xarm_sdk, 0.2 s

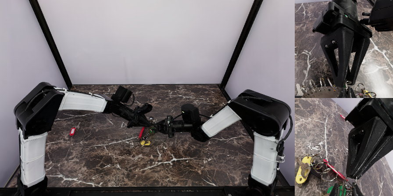R 282 -35 78, 17 95 -28, 77 5 63, 19. L 286 -4 93, -16 -84 -51, -98 18 2, 2. Camera -171 2 656, 76 0 -65, -1 -100 0
right.set_servo_cartesian([281.9, -34.6, 77.8, 113.6, -46.4, 152.3])
right.set_gripper_position(181)
left.set_servo_cartesian([286.1, -3.6, 93.1, 177.7, -59.0, -98.3])
left.set_gripper_position(16)

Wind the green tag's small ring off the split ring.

right.set_servo_cartesian([285.9, -35.4, 77.6, 108.2, -33.4, 156.0])
right.set_gripper_position(163)
left.set_servo_cartesian([285.8, -4.1, 93.2, 178.1, -59.2, -98.6])
left.set_gripper_position(0)
